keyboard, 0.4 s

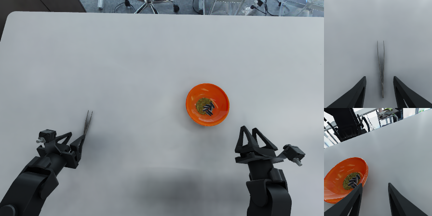R 261 454 26, 2 34 94, 95 29 -12, 40. L -289 506 10, 12 70 70, 98 1 -18, 44. Camera 552, 0 98 21, 100 0 0

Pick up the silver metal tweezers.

R> x1 L> d2 f9 w6
